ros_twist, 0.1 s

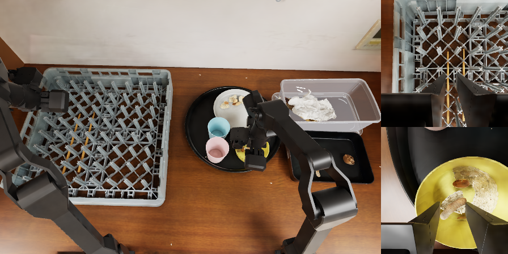R 337 -167 47, -7 -1 -100, 98 -17 -7, 30. L 434 477 200, 38 0 -92, -3 -100 -1, 13. Camera 56 40 805, 44 0 -90, 0 -100 -1

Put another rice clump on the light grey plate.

right_twist: {linear: {x: 0.002, y: 0.006, z: 0.137}, angular: {x: 0.01, y: -0.03, z: 0.00}}
right_gripper: {position: 0.024}
left_twist: {linear: {x: 0.000, y: 0.000, z: 0.000}, angular: {x: 0.00, y: 0.00, z: 0.00}}
left_gripper: {position: 0.013}
